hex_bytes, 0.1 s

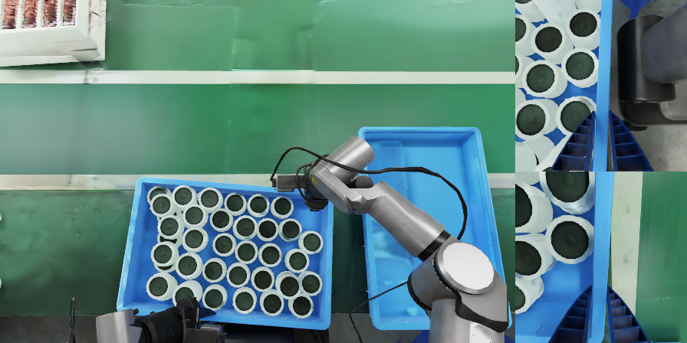R 154 904 155, -10 100 -1, 2 1 100, 17. L -106 898 -172, 52 86 1, -1 2 -100, 17. Camera 978, 1 97 23, 100 -2 0

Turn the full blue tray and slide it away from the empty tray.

8107FB80B8047FA7DBFFF7F980D8038038027F3FFF
